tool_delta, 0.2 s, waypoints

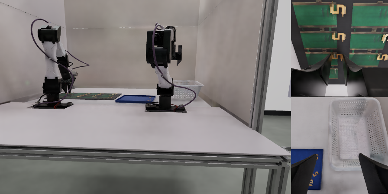R 149 -11 1114, 14 43 89, 99 0 -15, 94. L -566 190 1257, 3 90 43, 100 1 -9, 27. Camera 226, 0 18 98, 100 0 0

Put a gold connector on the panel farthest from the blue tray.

R500500500500500500499 L489503506499497501493
